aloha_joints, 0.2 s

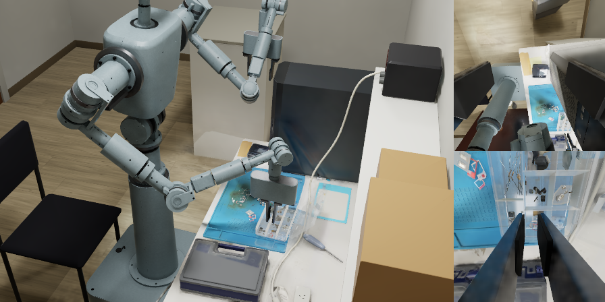R joints 149 -94 -126 -60 28 107 -56, 496 -93 66, -1 0 -100, 100 1 -1, 14. L joints 27 103 48 120 -103 138 -1, 267 484 313, -3 -2 -100, 100 -3 -3, 88. Camera 836 -1473 1315, -28 77 -56, 94 34 0
[0.466, 1.799, 0.843, 2.086, -1.806, 2.416, -0.014, 1.00, 2.593, -1.636, -2.205, -1.053, 0.484, 1.860, -0.971, 0.16]

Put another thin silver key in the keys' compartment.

[0.466, 1.799, 0.843, 2.086, -1.806, 2.416, -0.014, 1.00, 2.551, -1.703, -2.174, -1.090, 0.405, 1.893, -0.693, 0.15]
